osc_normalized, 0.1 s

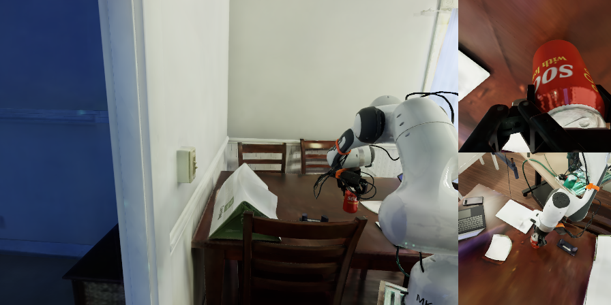R 745 261 117, 24 -7 -97, 27 96 0, 64. Camera -563 112 611, 80 55 -23, 57 -82 2

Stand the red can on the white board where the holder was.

[-0.011, -0.083, -0.002, -0.002, 0.003, -0.072, 0.45]
